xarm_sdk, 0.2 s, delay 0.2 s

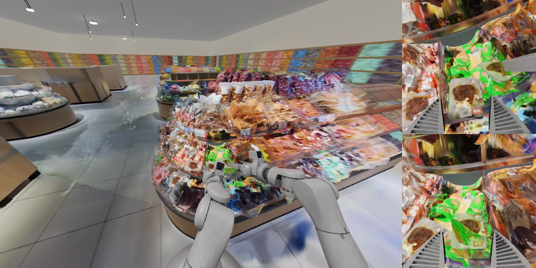R 544 -194 1014, 77 29 -57, 24 -96 -16, 78. L 498 -54 1007, 82 -9 -57, -25 -95 -21, 77. Base. Camera 53 25 1551, 84 -1 -55, 0 -100 1
right.set_servo_cartesian([544.4, -193.9, 1013.6, -163.9, -53.8, 1.2])
right.set_gripper_position(556)
left.set_servo_cartesian([497.6, -53.9, 1007.3, -159.7, -52.9, -31.3])
left.set_gripper_position(546)
base.move(0.0, 0.0, 0.0)

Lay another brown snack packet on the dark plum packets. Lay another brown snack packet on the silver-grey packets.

right.set_servo_cartesian([550.1, -187.0, 1007.3, -163.5, -53.4, 1.3])
right.set_gripper_position(567)
left.set_servo_cartesian([503.4, -53.9, 1003.6, -158.9, -52.7, -31.7])
left.set_gripper_position(565)
base.move(-0.1, 0.0, 0.0)
